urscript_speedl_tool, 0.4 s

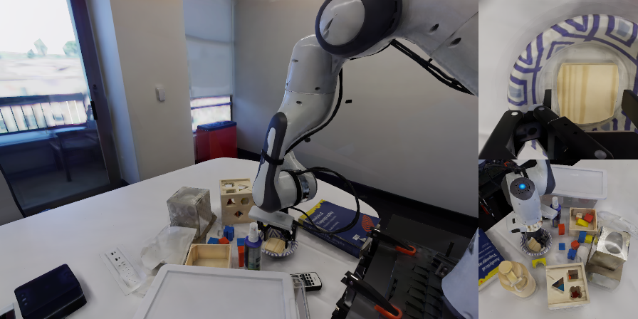R 124 567 658, 1 100 0, -87 1 49, 74. Camera 590, 0 36 93, 100 1 0

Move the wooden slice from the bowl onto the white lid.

speedl(in_tool([0.006, -0.015, 0.010, 0.00, 0.00, 0.00]), a=5)
rq_move(38)
